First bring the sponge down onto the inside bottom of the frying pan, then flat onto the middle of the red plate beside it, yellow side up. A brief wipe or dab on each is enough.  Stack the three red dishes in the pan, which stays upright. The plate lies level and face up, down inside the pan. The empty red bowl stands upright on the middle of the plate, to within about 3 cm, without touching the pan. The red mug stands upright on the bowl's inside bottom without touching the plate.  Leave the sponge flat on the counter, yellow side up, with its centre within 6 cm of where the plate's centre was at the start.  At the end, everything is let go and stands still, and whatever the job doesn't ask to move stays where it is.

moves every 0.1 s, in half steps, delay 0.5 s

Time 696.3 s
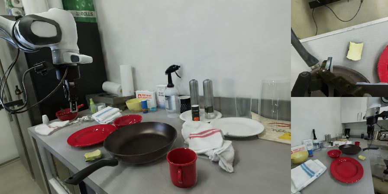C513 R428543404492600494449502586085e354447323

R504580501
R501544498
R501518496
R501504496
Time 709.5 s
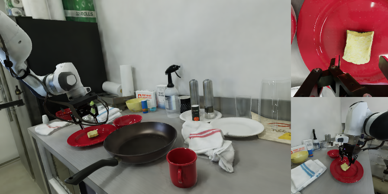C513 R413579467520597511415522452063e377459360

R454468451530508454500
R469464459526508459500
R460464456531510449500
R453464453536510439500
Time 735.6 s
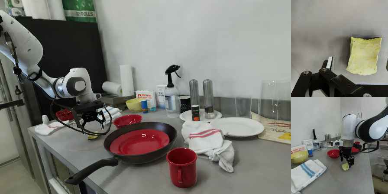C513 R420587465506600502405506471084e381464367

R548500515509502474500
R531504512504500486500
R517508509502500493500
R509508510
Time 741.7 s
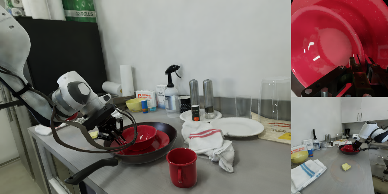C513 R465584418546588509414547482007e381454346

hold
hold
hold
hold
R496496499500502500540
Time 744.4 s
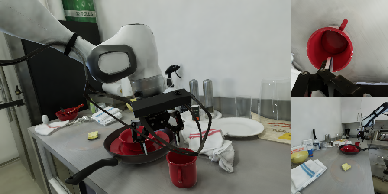C513 R506569361507600499402506483086e393458338

R491516517505496509500
R492514515504496507500
R497512511
R498506507
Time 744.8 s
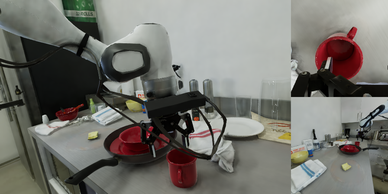C513 R509570361504600498402504483086e398461339

R499502504
hold
R498496499
R499496498
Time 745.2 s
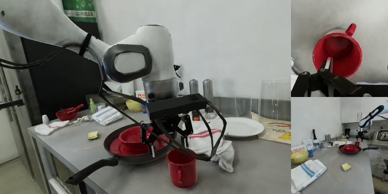C513 R508571362501600500402501481086e399462340

R497498497
R497498497
R497498497
R497498497
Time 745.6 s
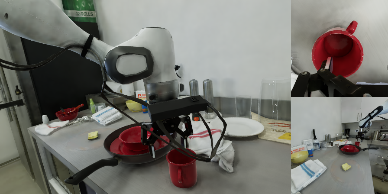C513 R508572363500600500402500480086e400463340

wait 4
R496514499500500500460
R495530497500500500460
R494544495500500500460
R497552497499500498460
R504546499501500498460
R506538500501500496460
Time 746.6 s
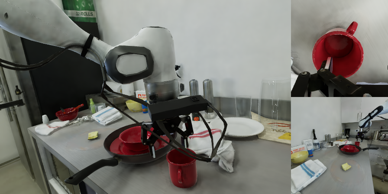C513 R509572363500600500402500480083e400463340

R509526502501500496460
R511518501501500496467
R511510503501500496476
R511506503501500496486
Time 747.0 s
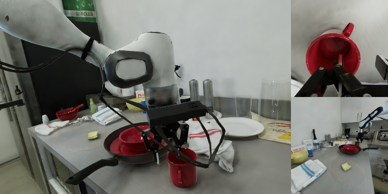C513 R507576362499600499402499481044e400463341

R509480504501500496495
R507454502501500498495
R498408515501500498495
R489366526
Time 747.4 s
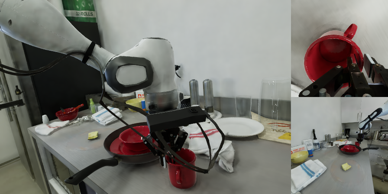C513 R506578362499600499402499481006e401464341

R469352557
R451358583
R432398610
R420438626495502497495
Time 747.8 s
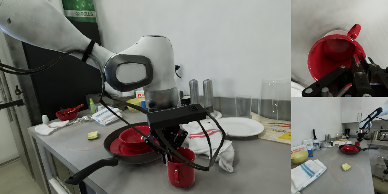C513 R507575363499600500402499481005e399462340

R414474634495504497495
R412496632493504498496
R411504630493504496496
R414504627494504495496
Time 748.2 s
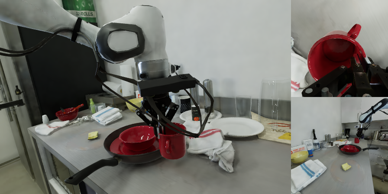C513 R502556372499600502402500479005e393458339

R421526621496504495496
R427548613496504493496
R451586581496506493496
R475616557498506492496
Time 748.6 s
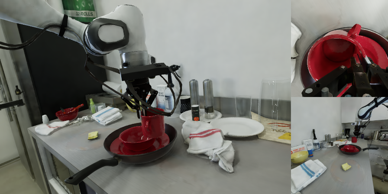C513 R489551394498600502402499479005e387455341

R500618527498504492496
R513606509498504492496
R518572503498504492496
R518544503500504492496
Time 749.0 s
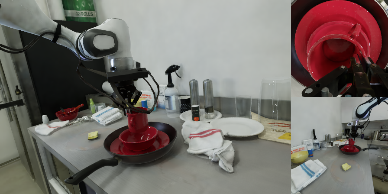C513 R475554414497600501402497478005e384456345

R518524503500504492496
R516518504502504491496
R515516502500504492496
R513516502500504494496
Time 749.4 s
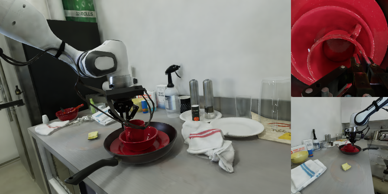C513 R471570419497600500402497479005e387458350

R513514500500504494496
R513514500500504494496
R513514500500504494496
R513514500500504494496
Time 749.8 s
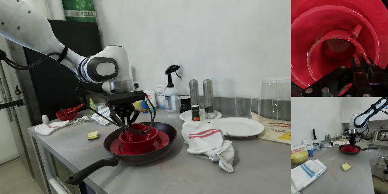C513 R471574419498600500402498479005e388459351

R510514499
R508512498
R505512496
R503510497
R501510496
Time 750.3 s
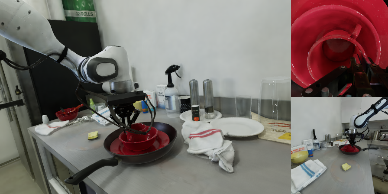C513 R472574420499600500402499480005e388459351

R501510496
R501510496
R501510496
R501510496
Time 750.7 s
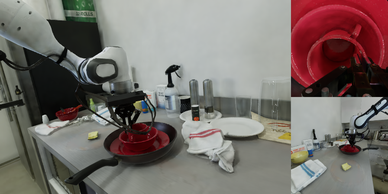C513 R473574420501600501402501481005e388459351

R501510496
R501510496
R501510496
R501510496
R501508496498500501540
R501506496498500501540
R501484498498500501540
R501452502500500500531
R500410506502500499522
R498378507500500500512
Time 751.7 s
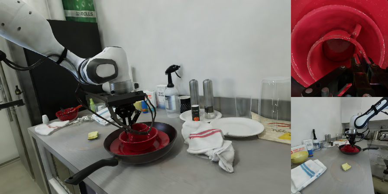C513 R473575420501600501402501481006e388460351

R495372504
R490378501
R488410501
R487440500
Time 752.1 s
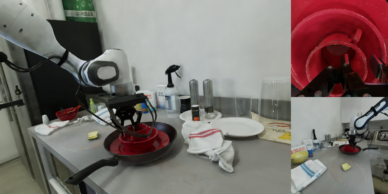C513 R474575419501600500402501481044e388459351

R488462501
R488472501
R488472501
R490472503
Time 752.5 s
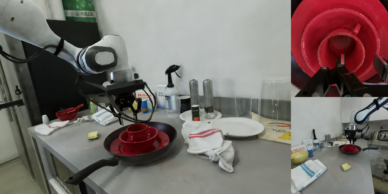C513 R475563419502600500402502481047e386457349

R492472502
R494476502
R494486502
R496494501
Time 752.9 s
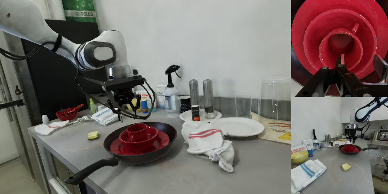C513 R474560419502600500402502481047e385457348

R496502501
R498504501
R500506500
R500504500
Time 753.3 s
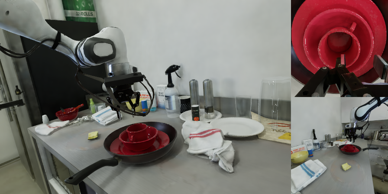C513 R473557419501600499402501481047e385456347

R499504498
R499504498
R499504498
R499504498
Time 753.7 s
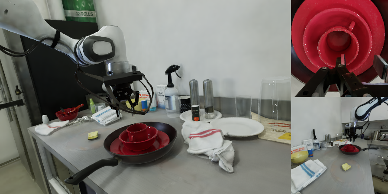C513 R473556420501600499402500481047e384456347

R500504500
hold
hold
hold
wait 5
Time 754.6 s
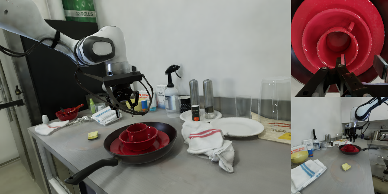C513 R473557419500600499402500481047e384456347

hold
hold
hold
hold
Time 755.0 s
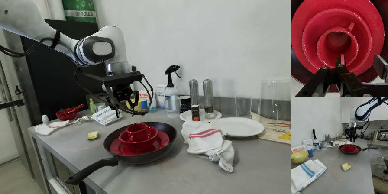C513 R473557419500600499402500481047e384456347

hold
hold
hold
hold
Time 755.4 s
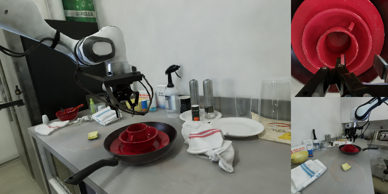C513 R473557419500600499402500481047e384456347

done
